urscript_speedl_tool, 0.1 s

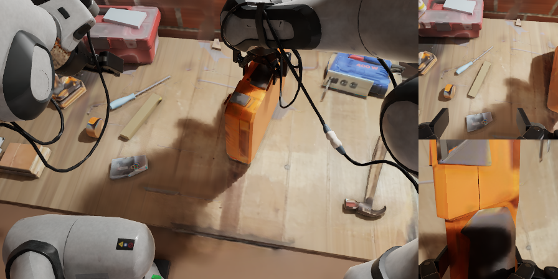R 82 694 618, 1 100 0, 90 -1 -44, 80. L -278 522 504, 7 87 48, 99 -1 -12, 90. Camera 915, -7 85 53, 100 8 0

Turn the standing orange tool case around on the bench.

speedl(in_tool([0.026, -0.022, 0.002, 0.01, 0.00, 0.72]), a=5) # right
rq_move(142) # right
speedl(in_tool([0.000, 0.000, 0.000, 0.00, 0.00, 0.00]), a=5) # left
rq_move(0) # left
